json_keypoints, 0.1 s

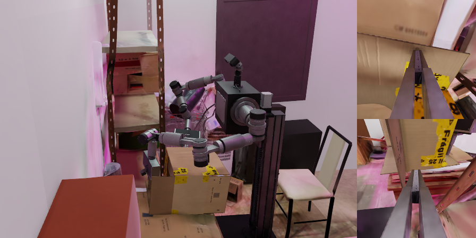R 292 24 180, 18 92 -36, 98 -15 10, 0. L 514 277 113, 9 -6 -99, 24 -97 8, 0. Camera 527 1773 1033, -10 -93 -34, -99 11 0
{"right": {"points": [270.8, -85.7, 222.9, 282.2, 25.8, 178.9, 301.9, 22.8, 180.8]}, "left": {"points": [503.2, 284.6, 232.7, 516.2, 267.4, 114.2, 511.4, 286.7, 112.6]}}

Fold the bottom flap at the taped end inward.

{"right": {"points": [270.6, -85.6, 222.8, 282.1, 25.9, 178.8, 301.8, 22.9, 180.8]}, "left": {"points": [503.1, 284.7, 228.6, 516.1, 267.5, 110.2, 511.4, 286.9, 108.5]}}
